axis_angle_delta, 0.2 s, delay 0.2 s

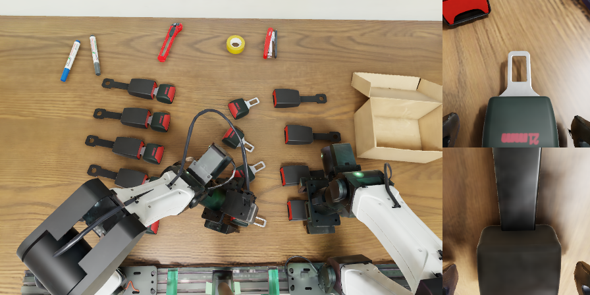R 162 -210 23, -3 17 -98, -100 -4 2, 84. L 154 -48 22, -26 -66 -70, -93 38 -1, 84. Camera 60 28 788, 33 -4 -94, -2 -100 3

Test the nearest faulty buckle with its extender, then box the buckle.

right position: -0.1 -0.1 -0.1; rotation: -0.01 0.54 0.84 0.4; gripper: 8.4
left position: -0.3 0.5 -0.5; rotation: 0.67 0.36 0.65 1.5; gripper: 8.4
